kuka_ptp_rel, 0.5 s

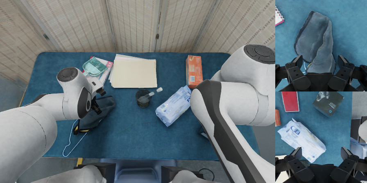R joints -1 -40 0 -154 0 111 45, 322 -256 292, -4 1 -100, -100 3 4, 85. L joints 19 -15 -22 -162 -10 147 8, 359 244 123, -1 0 -100, -72 -69 1, 76. Camera 119 -10 873, 41 3 -91, 5 -100 -2

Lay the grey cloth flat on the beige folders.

L: PTP_REL {A1 -0.17, A2 -0.29, A3 -0.16, A4 -0.31, A5 0.29, A6 0.06, A7 -0.44}
L: GRIP(76.0)
